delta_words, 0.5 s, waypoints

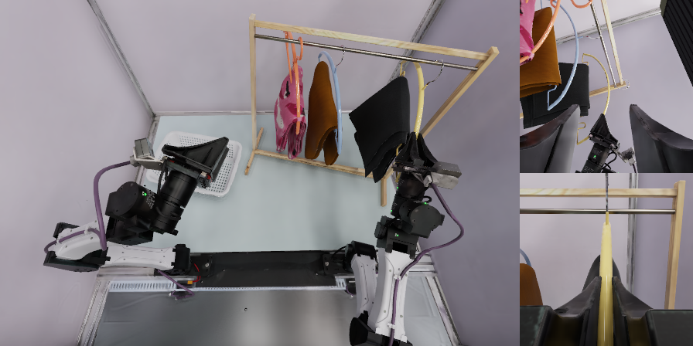R 382 473 379, 18 -60 78, 98 1 -22, 11. L -84 413 308, 38 -18 91, 13 -96 -25, 46. Camera 958, 0 86 51, 100 0 0

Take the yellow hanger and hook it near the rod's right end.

R right 6 down 10 away 16 tipnear 1 cw 2 close 11 L right 0 close 1
